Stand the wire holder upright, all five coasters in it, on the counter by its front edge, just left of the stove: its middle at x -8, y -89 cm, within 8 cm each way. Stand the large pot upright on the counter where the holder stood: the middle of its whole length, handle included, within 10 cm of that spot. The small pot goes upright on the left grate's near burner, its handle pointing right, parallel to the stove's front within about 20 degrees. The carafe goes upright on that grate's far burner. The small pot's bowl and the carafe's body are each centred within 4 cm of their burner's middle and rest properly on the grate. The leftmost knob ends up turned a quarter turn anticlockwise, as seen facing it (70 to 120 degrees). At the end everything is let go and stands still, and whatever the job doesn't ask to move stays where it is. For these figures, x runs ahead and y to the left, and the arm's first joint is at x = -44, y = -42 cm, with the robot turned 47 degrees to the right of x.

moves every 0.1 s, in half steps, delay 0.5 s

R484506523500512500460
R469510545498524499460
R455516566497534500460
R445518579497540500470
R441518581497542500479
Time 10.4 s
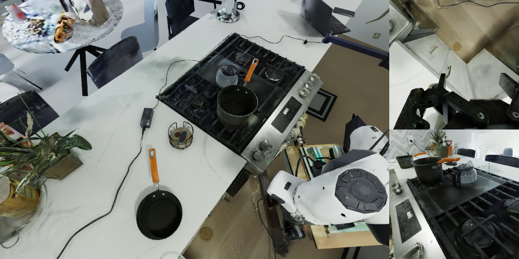C559 R561663269498600504511504401088e671592316

R442518576497542500488
R440516572499540502500
R438512571498540503500
R437510573498540503500
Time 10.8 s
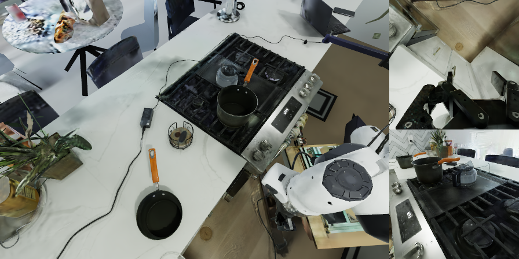C559 R558664275499600504501504400062e670593316

R436510574499542502500
R435510576499542502500
R433512574499542502500
R433512574499540502500
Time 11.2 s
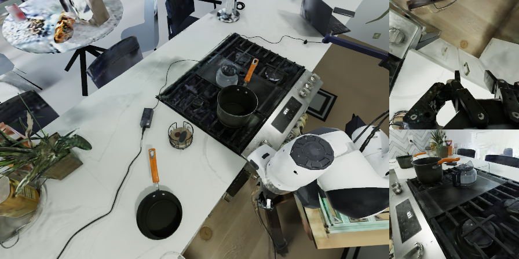C559 R551668287500600502481502402045e666593317

R432514576500540503500
R433512577500542503500
R433512577500542503500
R433512577500542503500
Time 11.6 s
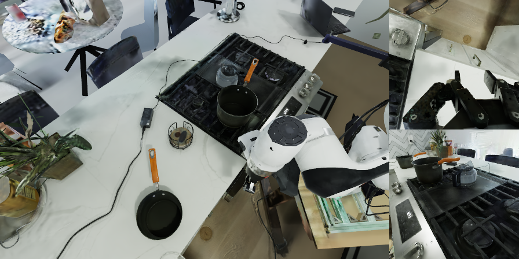C559 R544670299500600501462501408045e661593319

R432512579500542503500
R432512579500542503500
R432512579500542503500
R432514579500542503500
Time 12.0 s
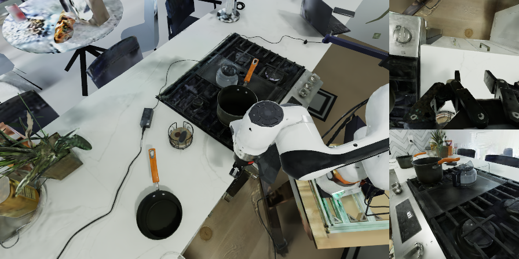C559 R537672308500600500446500416045e656595320

R432514579500542503500
R432514579500544503500
R431514578499544502500
R429514579498544503500
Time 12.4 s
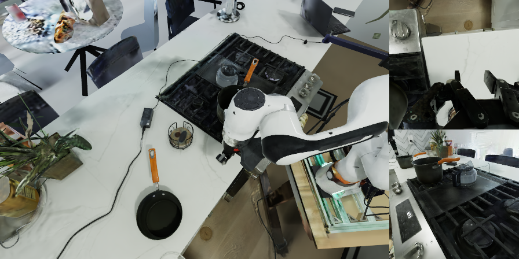C559 R529675320499600499430499428045e649596322

R431514578498544503500
R431514578498544503500
R430512575498544503500
R430512572498540503500
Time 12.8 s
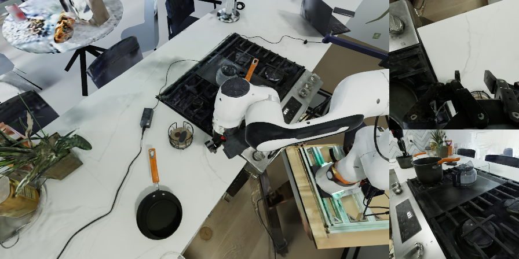C559 R521678333498600499416498446045e641600325

R431512570496538502500
R447508550496526502500
R452506544494520501500
R459504539496516499500
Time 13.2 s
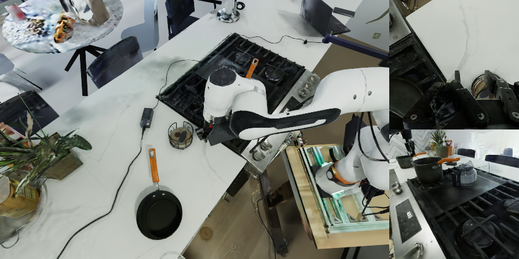C559 R513680345497600500406497465045e634604328

R463502537496516499500
R472500529494512498500
R476500524494508498500
R478500521494506498500
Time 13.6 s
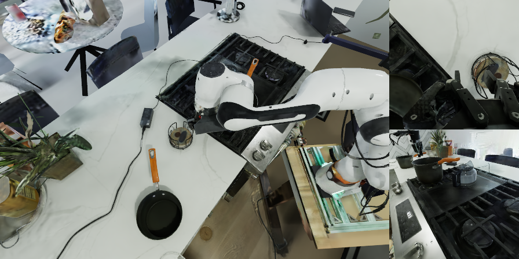C559 R505683355495600502402495480045e626609331

R482498519495506496500
R485498516495504496500
R486498514495504496500
R486500514496504499500
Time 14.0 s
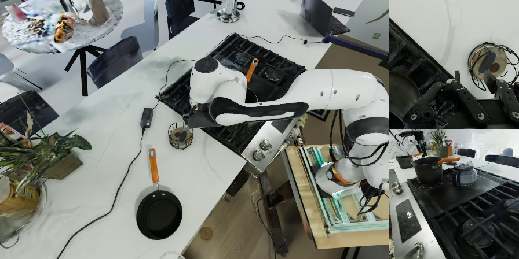C559 R501684361494600502401494486045e622613333

R486500514496504499500
R488500511
R492498507
R496496502495502496500
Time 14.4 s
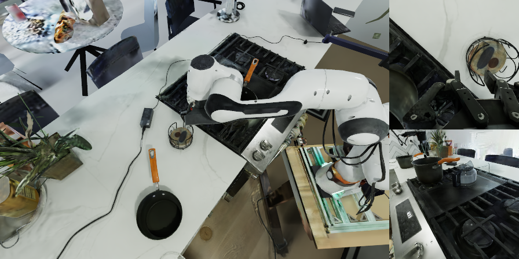C559 R498684364495600502401495488045e619616335

R498496499495502496500
R500494497
R498496499
hold
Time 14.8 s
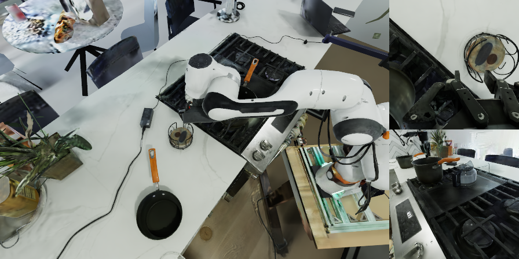C559 R497685366494600502401494489045e617618335

hold
hold
hold
hold
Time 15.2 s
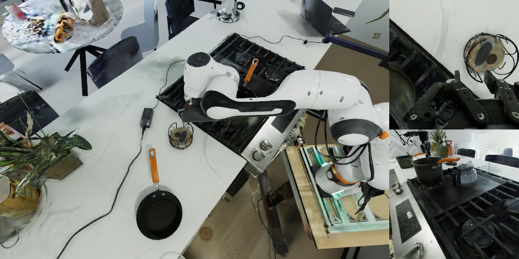C559 R496685366495600501401495489045e616620336

hold
hold
R502528497500494500500
R505556494499488502500
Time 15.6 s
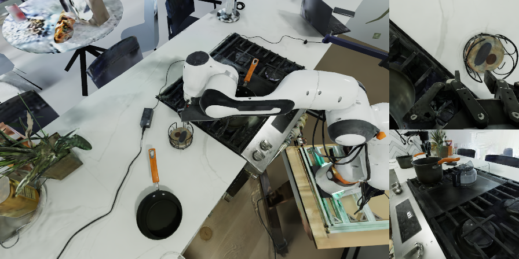C559 R496685366496600500401496490045e615621336

R503582492499486502500
R499600492500484503500
R498576493500488503500
R498568493500490503500
R495558493501492506500
R495544493501492506500
R496542492501494506500
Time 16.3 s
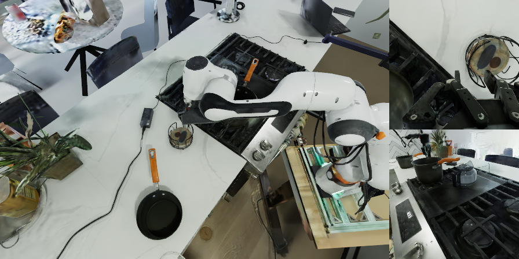C559 R497691366497600499401497487045e615621336

R496540492501494506500
R495530493501494506500
R498520493501494506460
R498510493501494506460
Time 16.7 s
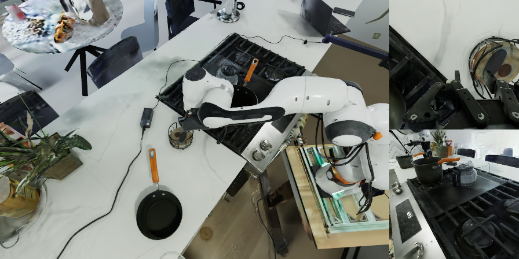C559 R496701366498600499401498485045e614622336

R496504492501494506460
R498504493501494506466
R498504493501494506475
R501502493500494503484
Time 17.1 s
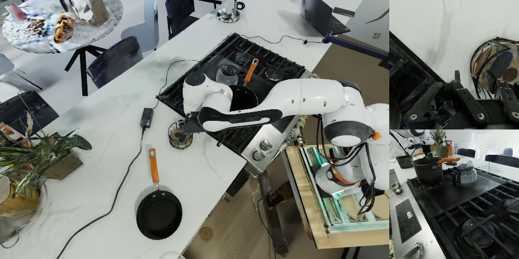C559 R496706366498600499401497485044e613623337

R504500495500496503494
R504498495
R504498495
R504498495
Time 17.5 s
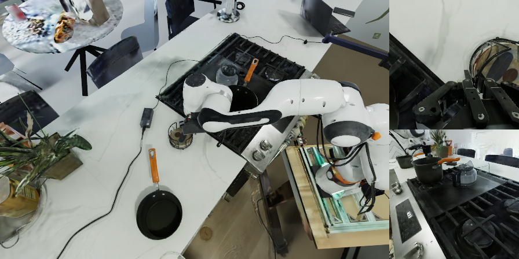C559 R496707366497600499401496484010e613623337

R502498497
hold
hold
hold
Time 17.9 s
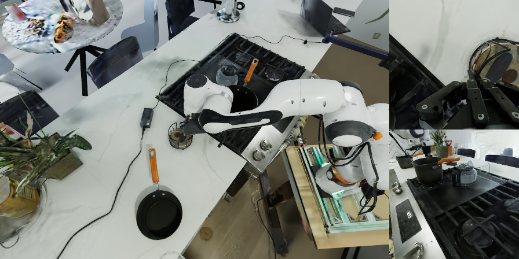C559 R495708366495600499402495482004e614622336

R500476503
R500454503
R500454503
R500456503
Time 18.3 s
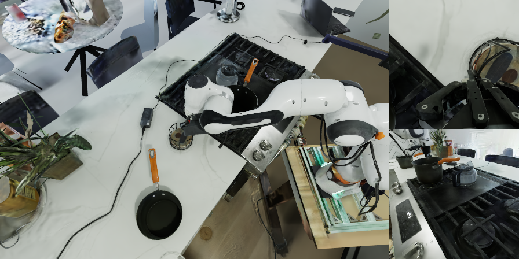C559 R496708365495600499402495482004e614621336

R500462503
R498472503
R496478505
R496488505
R496496505
R496502505
R496504505
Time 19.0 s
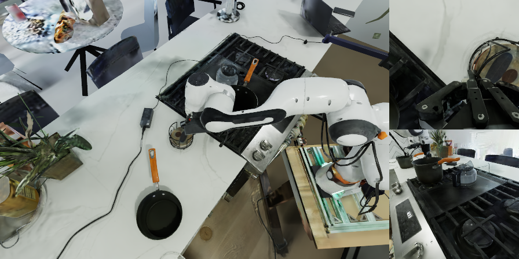C559 R496704365495600499402495482004e615620336

R498506503
R496506502
R496506502
R496504502
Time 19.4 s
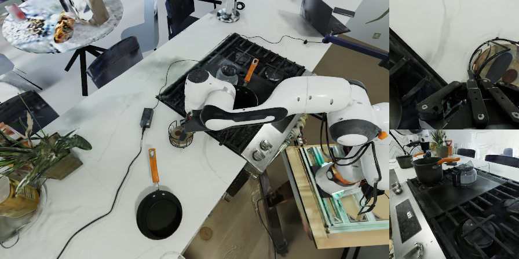C559 R496701365495600499402495482004e615620336

R496504502
R496502502
hold
hold
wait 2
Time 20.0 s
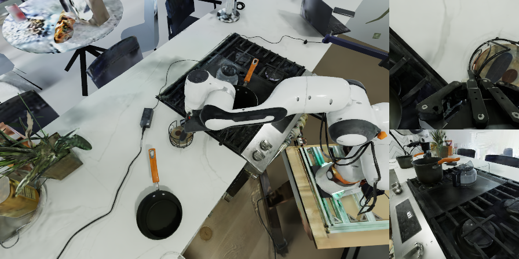C559 R496702365495600499402495482004e615620336

hold
hold
R524496486
R546494471
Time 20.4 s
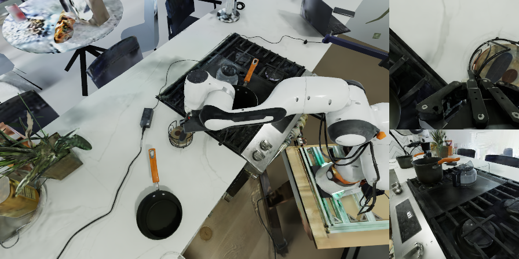C559 R496702365495600499402495482004e615620336

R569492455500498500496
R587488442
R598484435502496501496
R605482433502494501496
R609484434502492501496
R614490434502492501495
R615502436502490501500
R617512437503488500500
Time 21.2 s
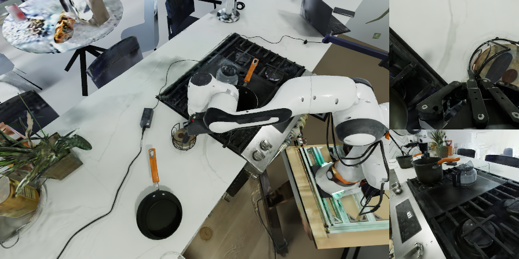C559 R501702361496600498402496482004e619616334

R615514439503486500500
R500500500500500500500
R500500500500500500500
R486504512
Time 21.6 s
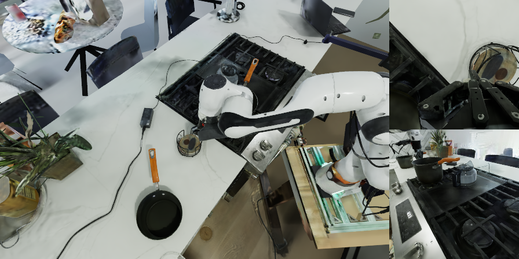C559 R511697353495600498402495479000e629607331

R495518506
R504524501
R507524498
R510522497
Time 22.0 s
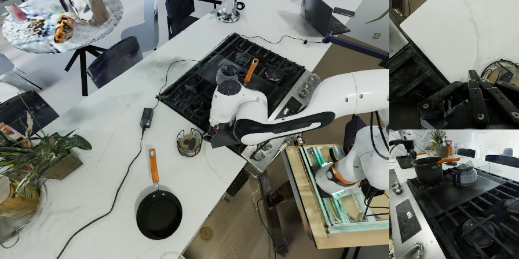C559 R519695346495600497403494476000e638601328

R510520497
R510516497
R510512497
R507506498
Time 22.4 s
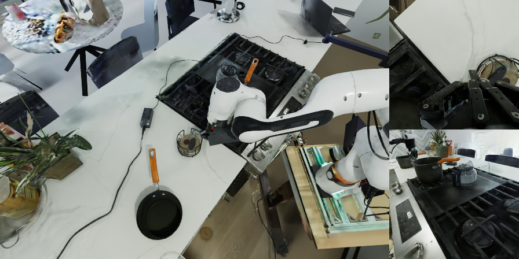C559 R517694348494600497403493477000e637602328

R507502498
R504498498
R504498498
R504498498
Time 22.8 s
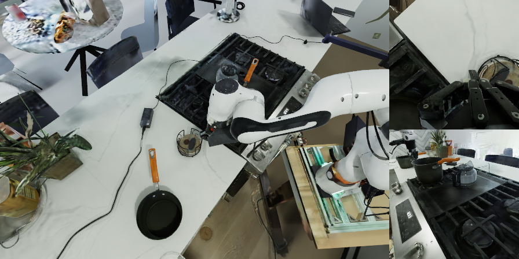C559 R517696348495600497403494477000e636603329

R491496511500502500540
R478492521501504498540
R468492531501508498540
R456492536502510497535
R449500539502510497526
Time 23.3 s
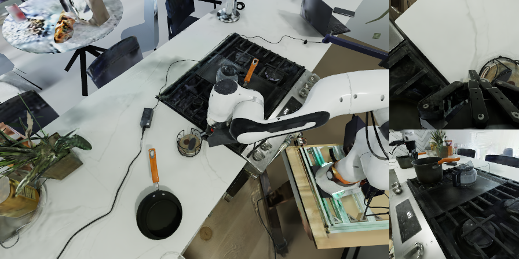C559 R518697347496600497403495477000e636603329

R446508539502510497517
R450520534504508498509
R455528531504506498500
R465546521
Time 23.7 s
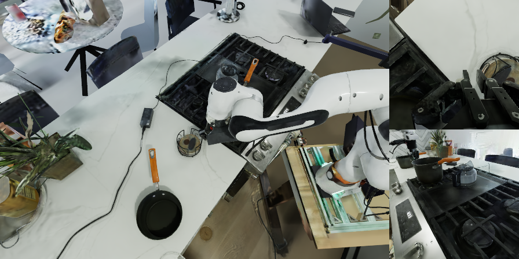C559 R517696349496600497402496479024e634603329

R475558516
R478562511
R478560511
R477550510
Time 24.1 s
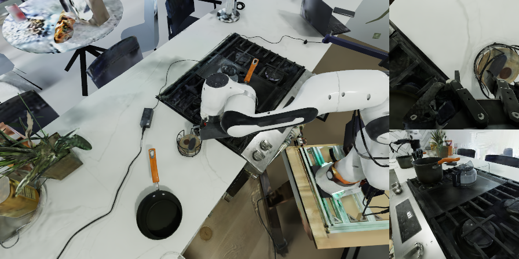C559 R512696354497600497401496483046e629607331

R481540508503500505500
R484526508503500505460
R487514507503500505460
R488508506503500505460
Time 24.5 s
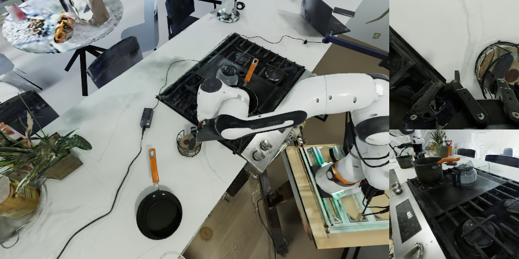C559 R511703355499600497401499484046e626610332

R489506507503500505466
R493506505503500502475
R493508505503500502484
R495508503503500502494
